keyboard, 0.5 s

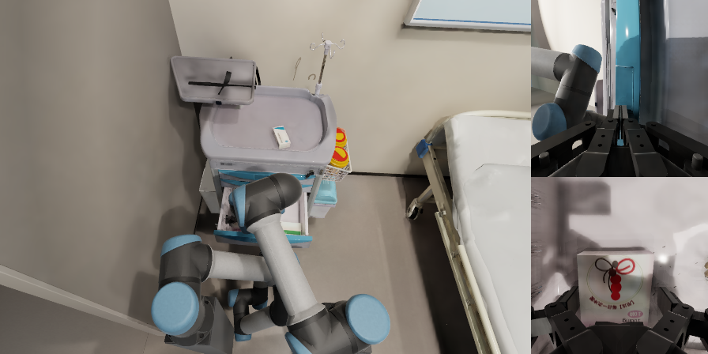R -100 1374 633, 0 100 0, 100 0 6, 85. L 22 1312 493, 4 -58 82, 3 82 58, 1. Camera 1008, 2 82 57, 100 -3 0

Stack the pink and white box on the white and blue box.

R> r1 q1 x23 L> x1
